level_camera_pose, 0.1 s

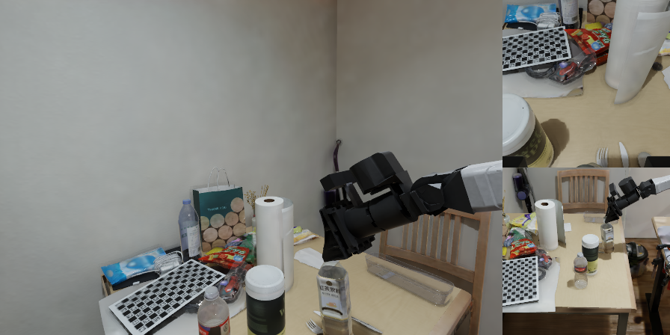R 161 266 488, -51 55 67, 80 0 61, 28. Camera 518, -1 14 99, 100 4 0
R540567372449555567580500561028

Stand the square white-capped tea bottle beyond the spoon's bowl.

R540562382449551570581500559000
